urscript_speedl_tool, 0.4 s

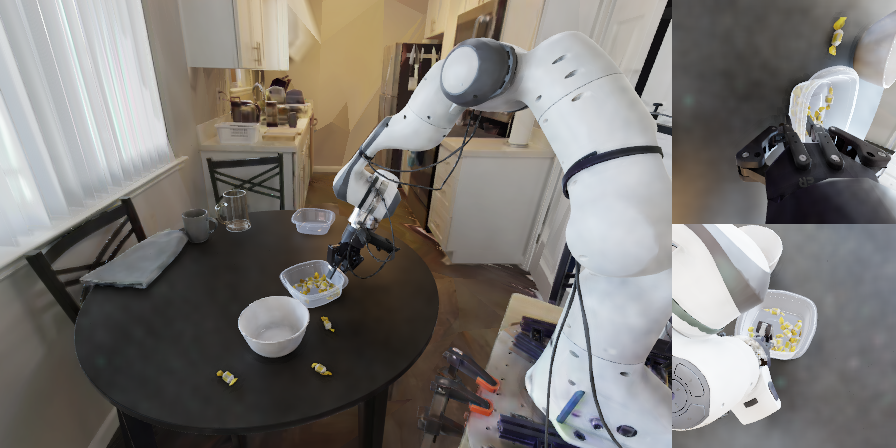R 8 559 841, -44 86 -26, -73 -51 -45, 30. Camera 594, 1 42 91, 100 -2 0

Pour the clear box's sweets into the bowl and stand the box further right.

speedl(in_tool([-0.003, -0.002, 0.004, 0.00, 0.00, 0.00]), a=5)
rq_move(209)
